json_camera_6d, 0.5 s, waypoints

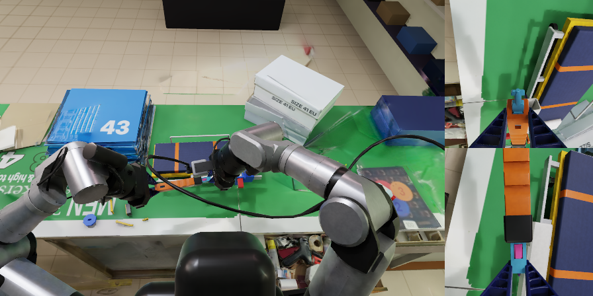R -41 99 833, -48 43 76, -24 -90 36, 15. L -203 123 785, 26 29 92, -25 -90 35, 23. Camera 922, 4 -59 -81
{"right": {"position": [-0.041, 0.099, 0.833], "rotation": [-0.844, 0.005, -0.536, -0.236, -0.902, 0.363], "gripper": 0.015}, "left": {"position": [-0.203, 0.123, 0.785], "rotation": [-0.932, 0.324, 0.162, -0.252, -0.901, 0.352], "gripper": 0.023}}

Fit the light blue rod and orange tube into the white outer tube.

{"right": {"position": [-0.047, 0.100, 0.831], "rotation": [-0.844, 0.002, -0.537, -0.233, -0.902, 0.363], "gripper": 0.000}, "left": {"position": [-0.204, 0.123, 0.785], "rotation": [-0.933, 0.323, 0.162, -0.251, -0.901, 0.353], "gripper": 0.000}}
